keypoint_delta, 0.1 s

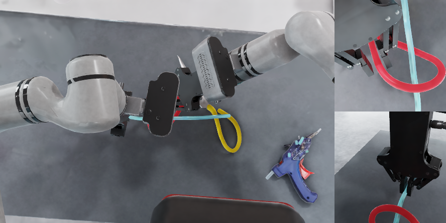R -94 779 161, -76 63 -17, -25 -5 97, 20. L -182 766 122, -11 99 5, -18 3 -98, 6. Camera 869, -12 98 17, 99 12 0

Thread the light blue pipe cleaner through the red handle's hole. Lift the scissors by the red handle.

R500501500501500495499499504 L499499501502500507500501495
